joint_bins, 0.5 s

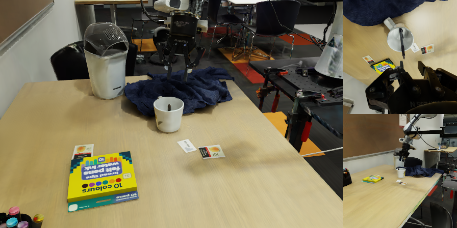R joints 7 26 -2 -119 45 151 -99, 624 91 189, 20 35 -92, -90 44 -3, 44. Camera 793 786 497, -19 -84 -52, -98 21 1

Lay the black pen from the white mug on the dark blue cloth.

128 142 126 145 113 114 121 127
